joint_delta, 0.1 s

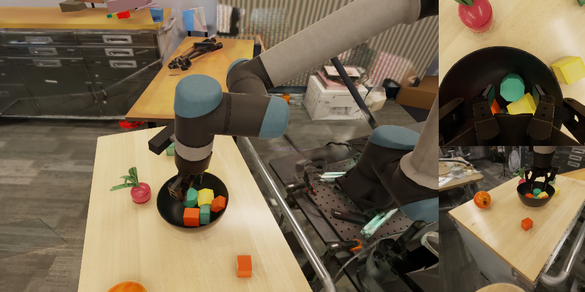R joints -195 -79 109 -128 -98 33, 557 -43 67, 9 -17 -98, -75 -66 5, 53. Camera 604 360 547, -22 -73 -65, -96 29 0

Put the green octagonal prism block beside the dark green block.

R501515501488496506501
